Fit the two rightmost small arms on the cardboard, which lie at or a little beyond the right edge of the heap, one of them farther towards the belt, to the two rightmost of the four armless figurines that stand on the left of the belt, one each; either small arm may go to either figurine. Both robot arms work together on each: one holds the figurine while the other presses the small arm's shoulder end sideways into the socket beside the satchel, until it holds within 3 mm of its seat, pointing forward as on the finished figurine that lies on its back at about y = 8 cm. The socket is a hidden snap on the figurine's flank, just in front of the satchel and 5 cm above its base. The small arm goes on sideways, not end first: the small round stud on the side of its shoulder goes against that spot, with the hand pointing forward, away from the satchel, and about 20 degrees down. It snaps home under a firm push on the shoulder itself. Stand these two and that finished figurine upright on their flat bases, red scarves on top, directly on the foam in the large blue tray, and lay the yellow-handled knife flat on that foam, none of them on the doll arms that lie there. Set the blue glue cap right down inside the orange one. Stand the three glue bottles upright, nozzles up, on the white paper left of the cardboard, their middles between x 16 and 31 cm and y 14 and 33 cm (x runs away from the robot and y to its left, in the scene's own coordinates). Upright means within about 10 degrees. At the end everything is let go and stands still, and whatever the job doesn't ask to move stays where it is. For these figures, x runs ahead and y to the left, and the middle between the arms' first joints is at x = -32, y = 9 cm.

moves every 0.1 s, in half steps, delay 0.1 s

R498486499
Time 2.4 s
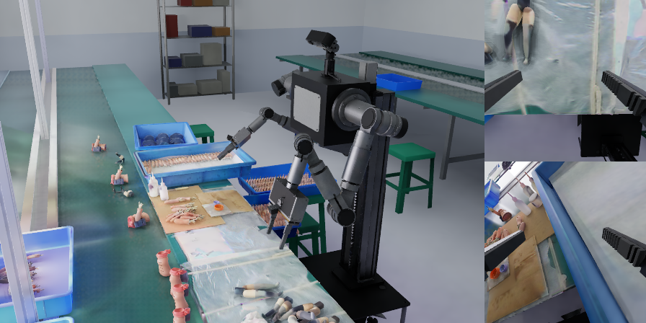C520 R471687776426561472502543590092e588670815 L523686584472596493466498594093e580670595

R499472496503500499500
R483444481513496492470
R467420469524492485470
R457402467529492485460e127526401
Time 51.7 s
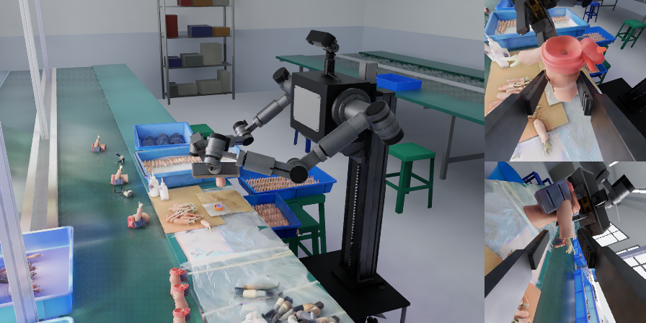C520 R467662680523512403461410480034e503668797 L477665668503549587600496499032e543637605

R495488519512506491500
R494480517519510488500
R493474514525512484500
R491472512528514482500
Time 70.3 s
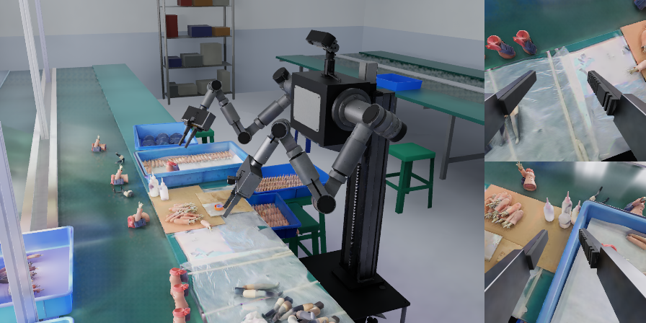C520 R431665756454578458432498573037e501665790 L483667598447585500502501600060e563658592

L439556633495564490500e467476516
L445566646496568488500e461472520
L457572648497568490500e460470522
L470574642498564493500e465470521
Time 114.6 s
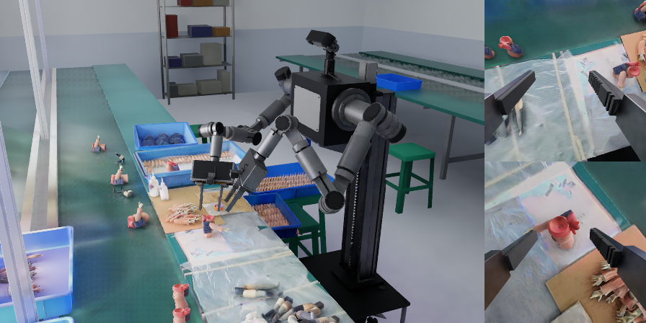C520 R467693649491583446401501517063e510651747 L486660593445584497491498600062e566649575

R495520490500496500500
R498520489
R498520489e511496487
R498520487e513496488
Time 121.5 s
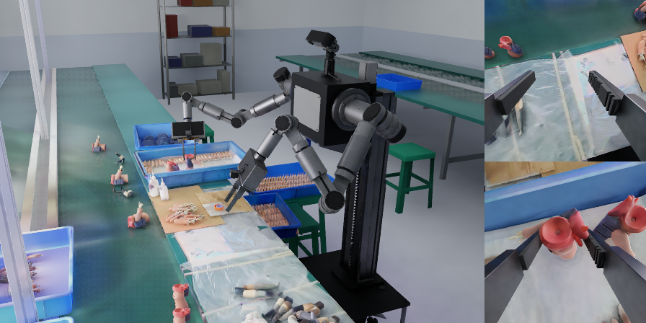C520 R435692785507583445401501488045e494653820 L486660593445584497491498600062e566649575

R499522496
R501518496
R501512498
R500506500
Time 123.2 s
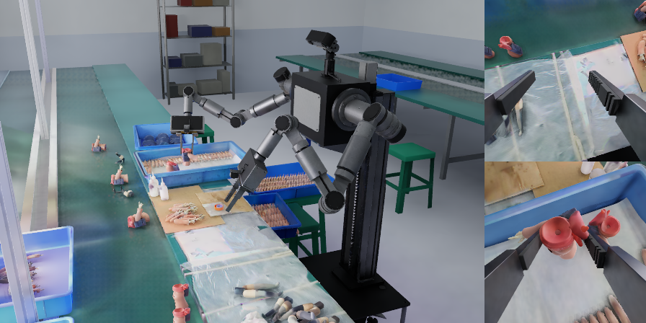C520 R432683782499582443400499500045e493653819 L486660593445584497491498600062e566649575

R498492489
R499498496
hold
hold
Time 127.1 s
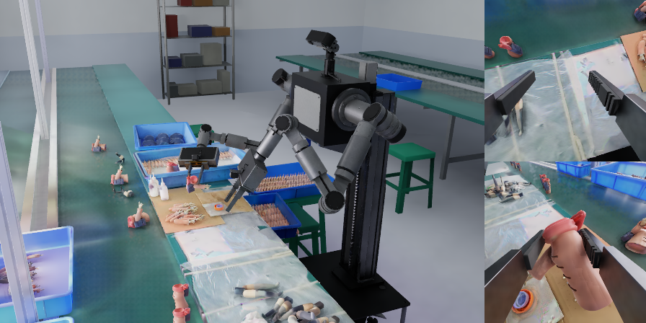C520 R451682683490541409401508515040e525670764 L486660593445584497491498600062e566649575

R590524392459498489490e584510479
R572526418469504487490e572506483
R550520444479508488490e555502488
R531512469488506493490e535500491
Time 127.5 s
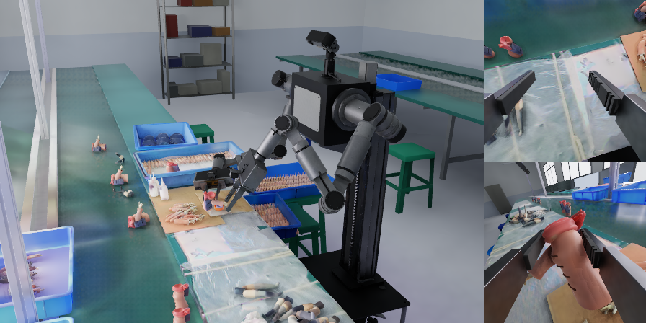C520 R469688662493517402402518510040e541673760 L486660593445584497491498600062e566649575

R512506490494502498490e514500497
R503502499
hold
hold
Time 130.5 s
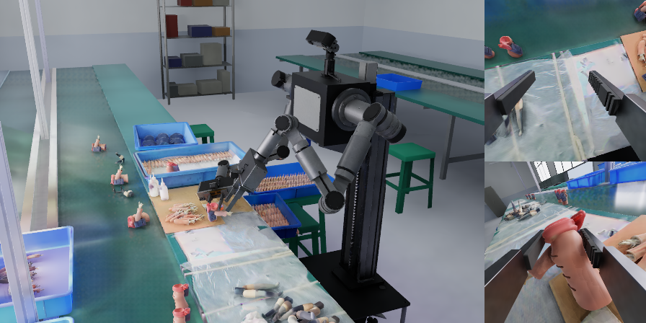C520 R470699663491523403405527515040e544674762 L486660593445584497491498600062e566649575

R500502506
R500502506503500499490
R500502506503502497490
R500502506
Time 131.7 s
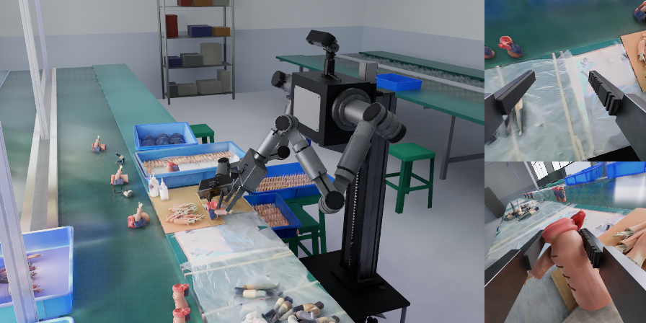C520 R470699666491526404406531517040e544674763 L486660593445584497491498600062e566649575

hold
R501492498
R503482499
R524464485497502503490
R545448470492504504490
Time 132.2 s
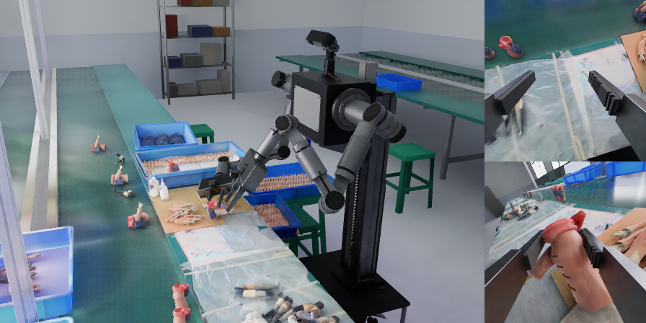C520 R470698666490527404407530518040e546674762 L486660593445584497491498600062e566649575

R542460473493502502490
R525478484496502501490
R511492493
R503498497
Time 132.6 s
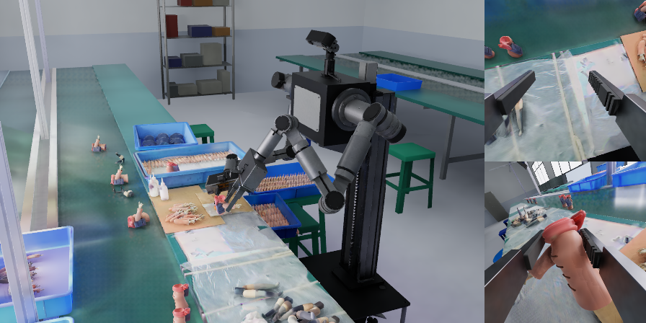C520 R478691661489522403406530518040e554673759 L486660593445584497491498600062e566649575

hold
hold
R501494496497500501490e502500501
R507486488494500504490e504500501
R515474476488498509490e508500503
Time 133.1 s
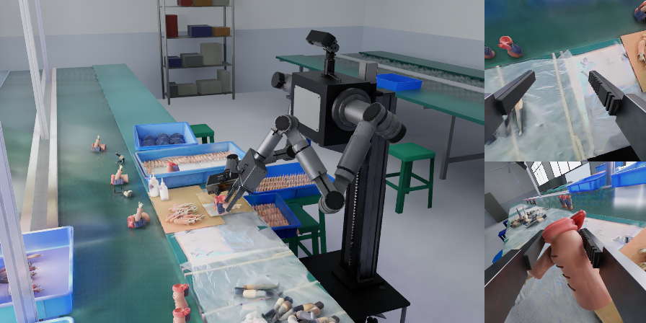C520 R478690661488521403406530518040e555673760 L486660593445584497491498600062e566649575

R522466468483498511490e512502502
R527460461481500512490e515502505
R532458458479502511490e517502506
R533460461478504509490e519502507
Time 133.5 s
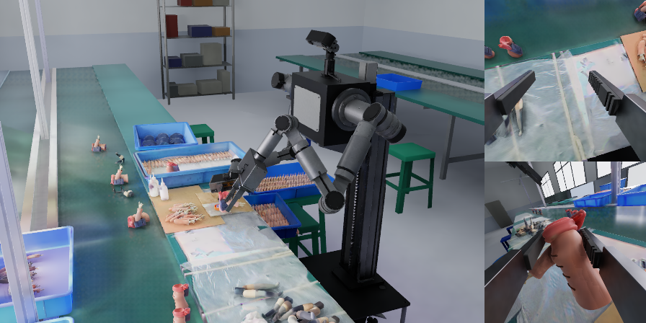C520 R483683653487508401404523514040e557673760 L486660593445584497491498600062e566649575

R533470463478504507490e519502507
R531480467481508506490e519502507
R530492470487510502490e523502508
R531510473490510498490e521502507
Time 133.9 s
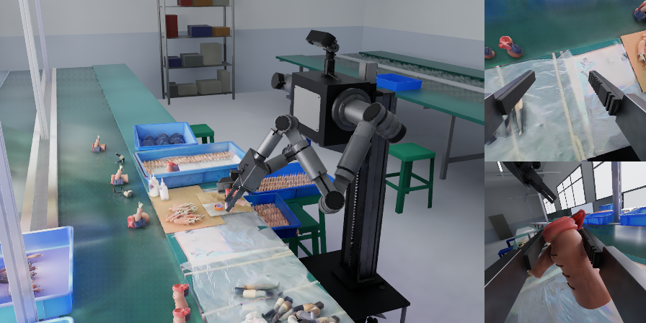C520 R490677646482493402403520516040e561674762 L486660593445584497491498600062e566649575

R530524477495510496490e519502507
R528536480498510493490e519502507
R527542484502510494490e517500506
R526546488505508493490e514500507
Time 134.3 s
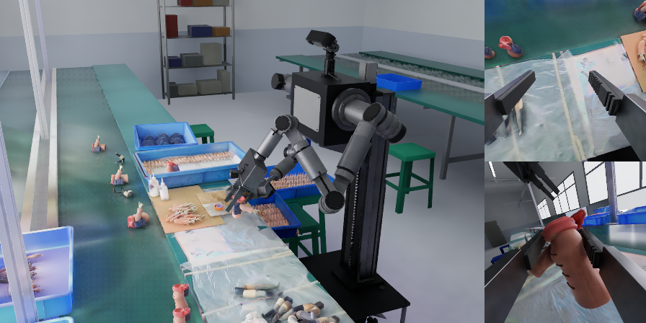C520 R496683641475491404405522523040e565674763 L486660593445584497491498600062e566649575

R522542491505506493490e512500507
R517534495504504495490e509500503
R511520498e506500502
R504506499e503500503
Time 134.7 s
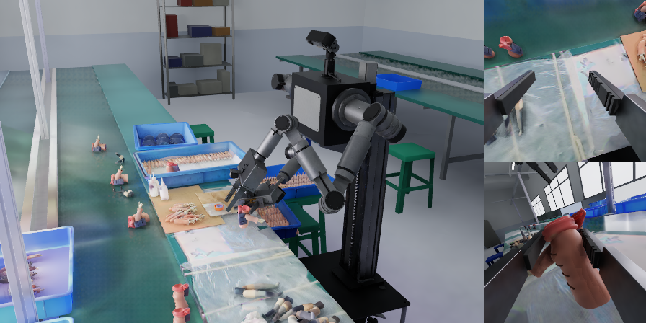C520 R500691640471495404407525527040e568674764 L486660593445584497491498600062e566649575

hold
hold
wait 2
R500504500
R500508500
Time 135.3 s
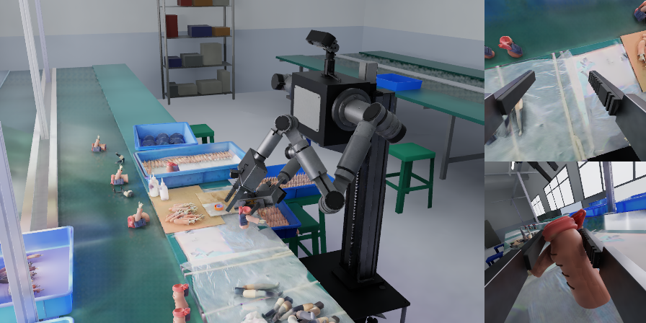C520 R500692639471495405407525527040e568674764 L486660593445584497491498600062e566649575

R501514498503500499490
R501520498
R500522500
R498522499
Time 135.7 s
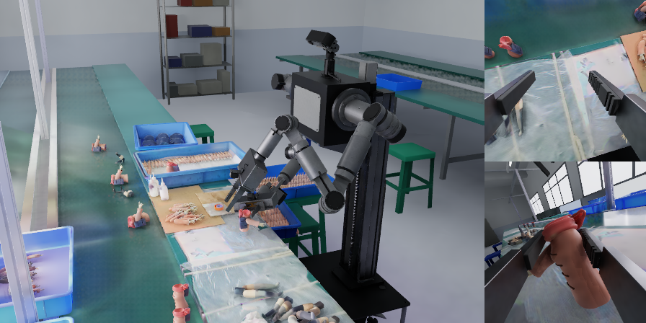C520 R500696639470497405407525528040e567674764 L486660593445584497491498600062e566649575

R498520499
R500520500499500502490
R500516500
R501512498
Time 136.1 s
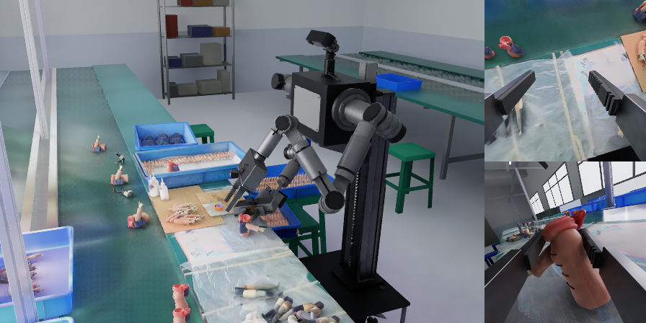C520 R500700639471496405407524528040e566674762 L486660593445584497491498600062e566649575

R500510500
R500506500
R500502500500500500514
R500502500500500500509
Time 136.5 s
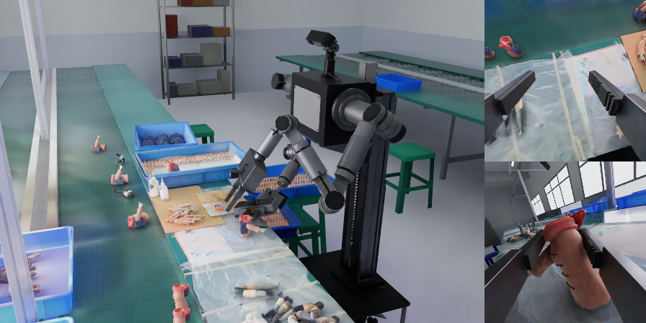C520 R501700639471495404407524527042e565673761 L486660593445584497491498600062e566649575

hold
hold
hold
hold
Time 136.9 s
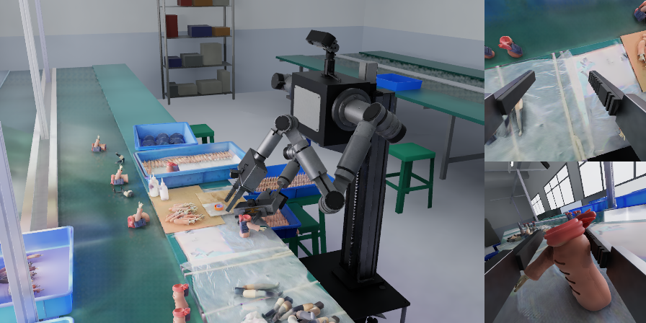C520 R501700639471495404407524527049e565673761 L486660593445584497491498600062e566649575

R500500500500500500535
R500500500500500500535
R500500500500500500526
R500500500500500500513
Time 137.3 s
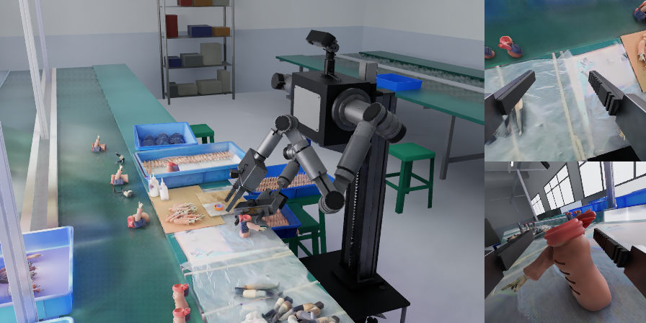C520 R501700639471495404407524527078e565673761 L486660593445584497491498600062e566649575

hold
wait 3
R500492500
R500484500
R505450515
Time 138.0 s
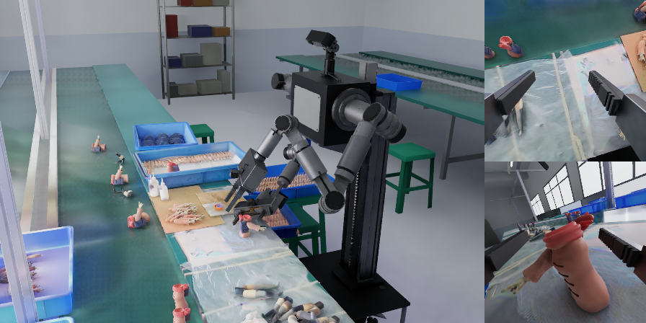C520 R501699639470495405407525527084e566674762 L486660593445584497491498600062e566649575

R510420531
R511432529
R507454522
R504480512
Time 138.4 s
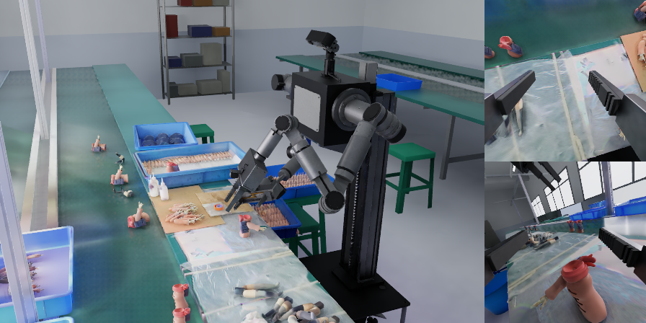C520 R502686644471495405407525527084e571676769 L486660593445584497491498600062e566649575

R503496503
hold
hold
hold
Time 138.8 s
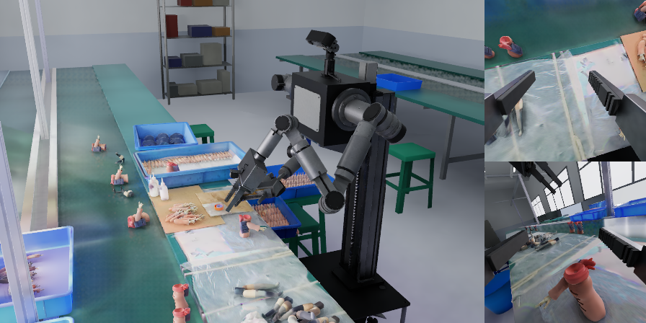C520 R502684645471495405407525527084e571676771 L486660593445584497491498600062e566649575

R501494498e497500501
R507480492499494504500e492502499
R514464484495486507500e480504497
R523450477494480511500e470506494
R533444474495476513500e462506493
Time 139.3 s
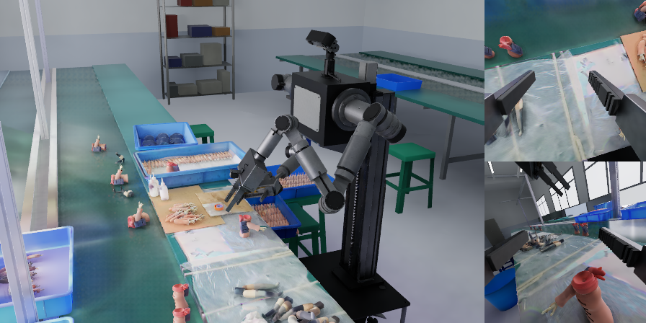C520 R505680642477493403405523521084e568677771 L486660593445584497491498600062e566649575

R544444471499472515500e456506493
R554450473503466516500e448504490
R559464477508464518500e441502487
R557482482515464516500e436500488
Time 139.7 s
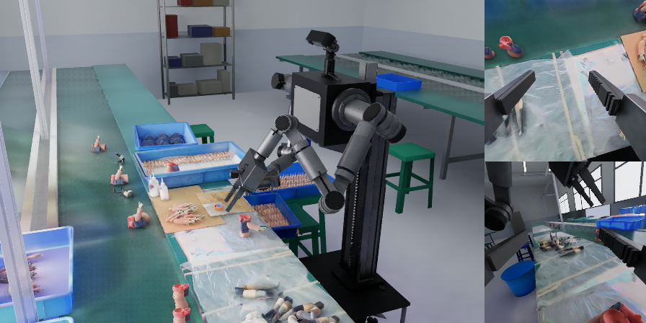C520 R514668636500492400401513499084e559678769 L486660593445584497491498600062e566649575

R552502491524464517500e433496484
R539524499532468518500e433494484
R521542507537476515500e433490486
R501554515541484515500e432488488
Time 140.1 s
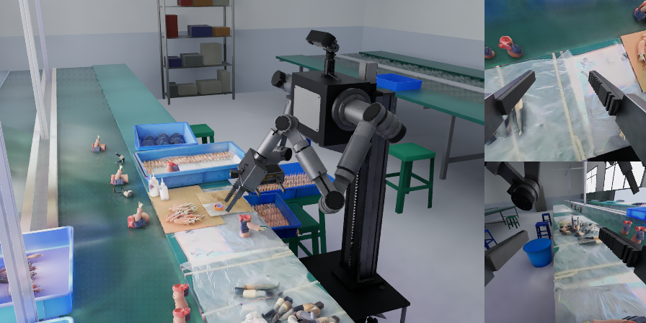C520 R524670635525512404403505476084e545677766 L486660593445584497491498600062e566649575

R480560525545492516500e434484489
R459560532547500517500e436482488
R442556537546506514500e441480487
R431548539542512513500e446478489
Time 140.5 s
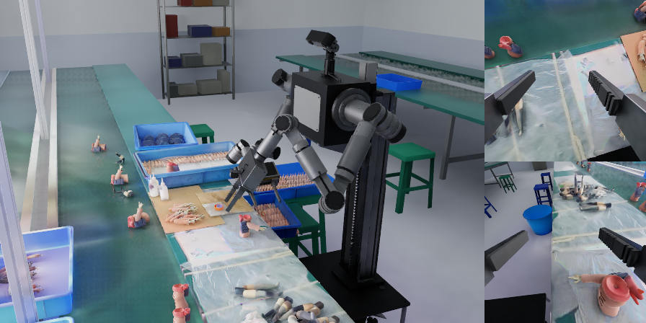C520 R519682640526545415404505473084e532674764 L486660593445584497491498600062e566649575

R426538539536516513500e454480492
R427528537529518513500e462482495
R436518534524518509500e468484495
R453510525517514506500e477488494
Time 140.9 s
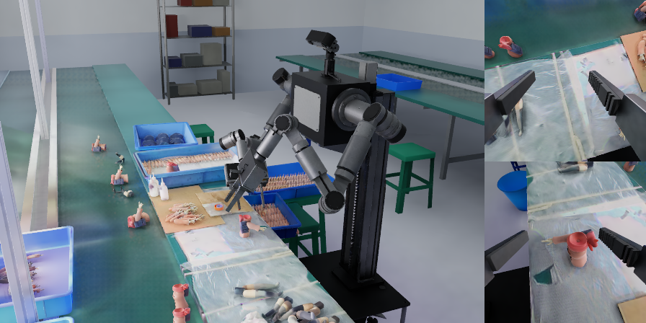C520 R505690648512567427401502486084e523670762 L486660593445584497491498600062e566649575

R471504515509508505500e486492497
R490502505e494496498
hold
hold
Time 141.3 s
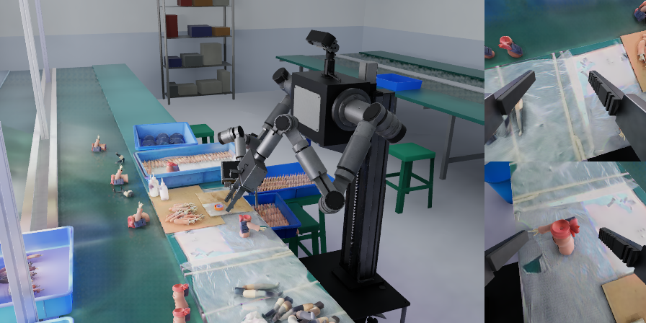C520 R500691651507571430400500491084e520668762 L486660593445584497491498600062e566649575

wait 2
R501502498500500500479
R499504497500500500479
R499510491500498500488
R500516487
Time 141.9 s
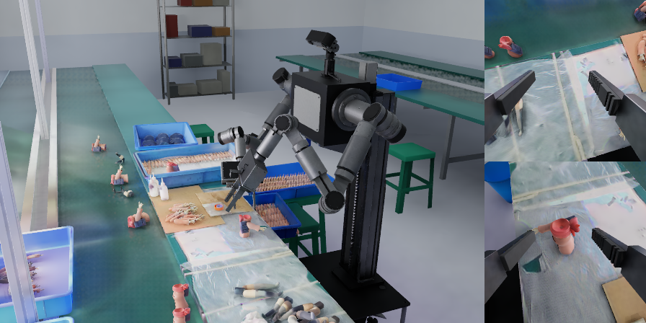C520 R500692651507572431400501491067e520668761 L486660593445584497491498600062e566649575

R500518487
R503518486
R503518486
R501518485
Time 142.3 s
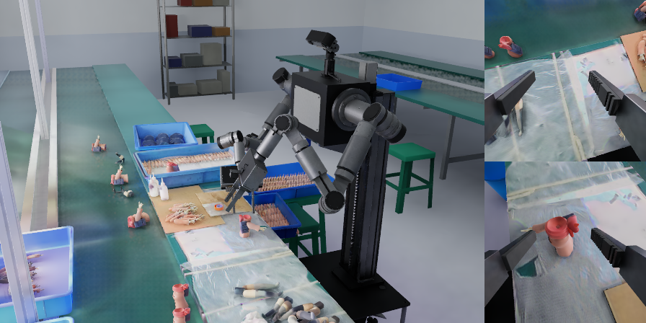C520 R499695648507572431400501491066e520668761 L486660593445584497491498600062e566649575

R501518485
R502516484
R504514484
R503514486
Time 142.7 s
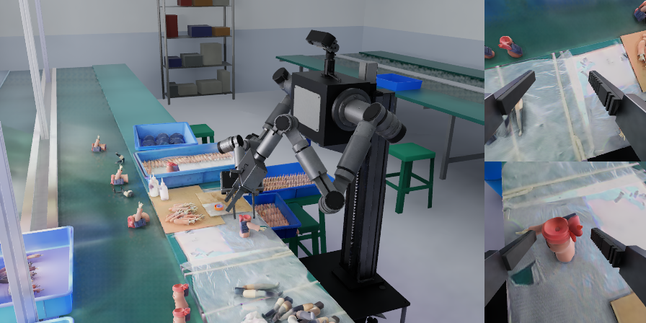C520 R500699645507572431400501491065e521668759 L486660593445584497491498600062e566649575

R501510492
R499506496
R501502498497500501460
R501500498497500501460
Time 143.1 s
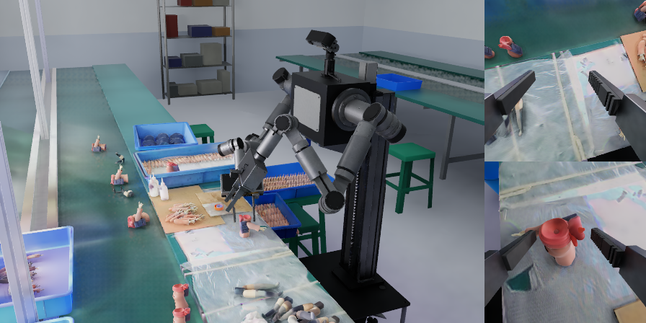C520 R500701644507572431400501491060e522668759 L486660593445584497491498600062e566649575

R500502500500498500460
R500500500500498500460
R500500500500500500460
R500500500500500500460
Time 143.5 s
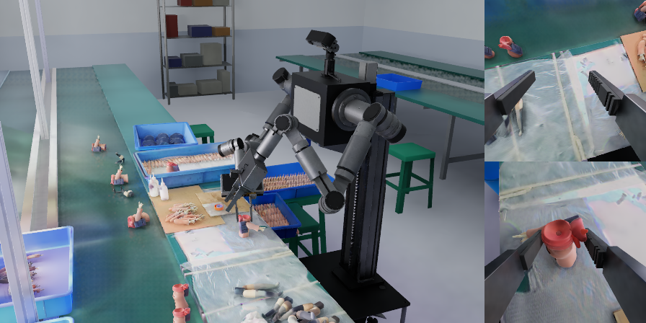C520 R500701643507571430401500490044e522668758 L486660593445584497491498600062e566649575

R500484500
R500466500
R490442522
R477426547500498500490
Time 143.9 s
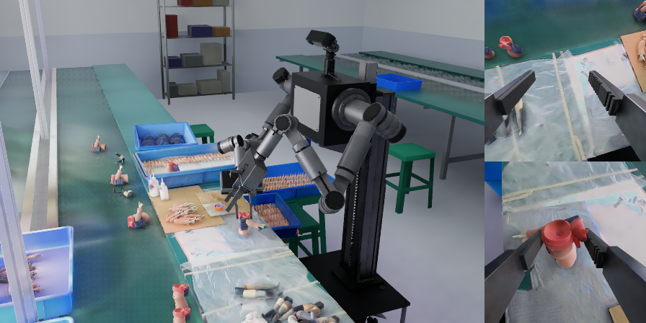C520 R500696644507571430401500489044e520667759 L486660593445584497491498600062e566649575

R466426564500496500490
R463432574500496500490
R461434577500496500490
R461434579500496500490
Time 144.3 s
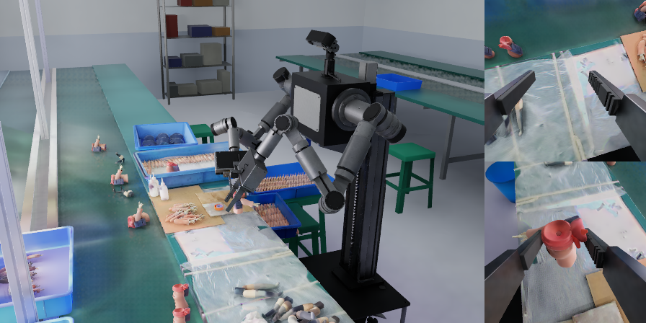C520 R494681658509571431401500487044e512665763 L486660593445584497491498600062e566649575

R461434579500494500490
R461432577
R461430577500496500490
R461432577500494500490
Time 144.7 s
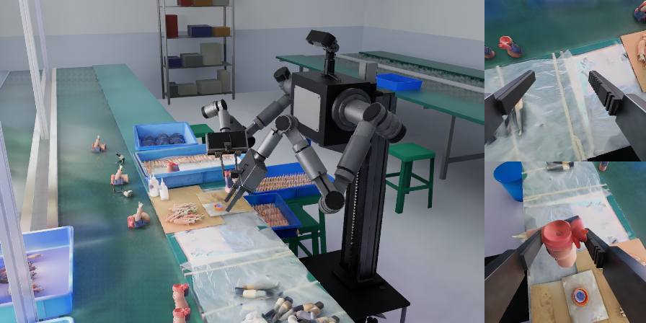C520 R486666674512571431401500483044e502661769 L486660593445584497491498600062e566649575

R461432579
R461432577498496499490
R461434577497494501490
R463434578
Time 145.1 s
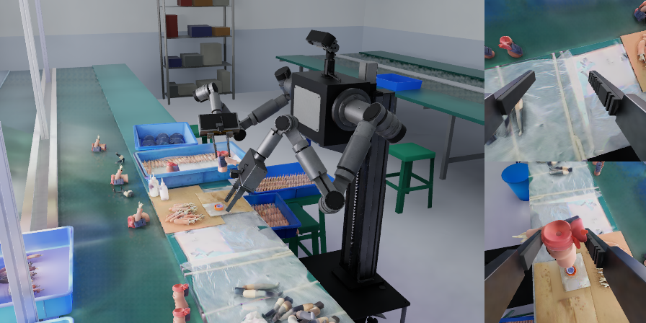C520 R478652691515571431402501480044e493654774 L486660593445584497491498600062e566649575

R473450556500498500490e472466507
R481466536e484476498
R492484516
R498494506
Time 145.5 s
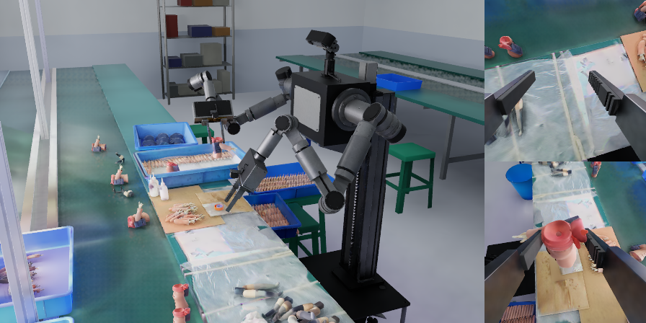C520 R473643701516571431402500478044e487648777 L486660593445584497491498600062e566649575

hold
hold
R494504504e499500504
R476514519502498501490e496500516
R453530541e492502533
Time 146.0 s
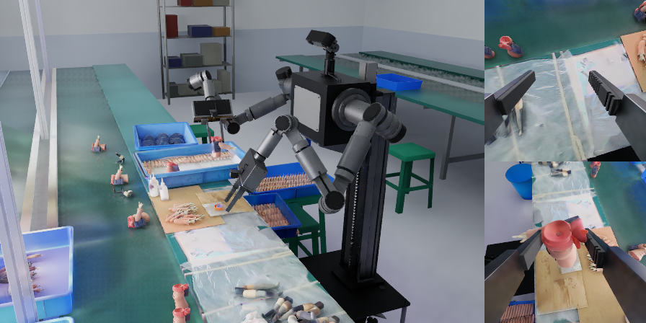C520 R472643702516571431403500478044e487648778 L486660593445584497491498600062e566649575

R435542562505500498490e491504550
R423554583505500498490e490504562
R416560604503500497490e493504572
R416566621e496502582
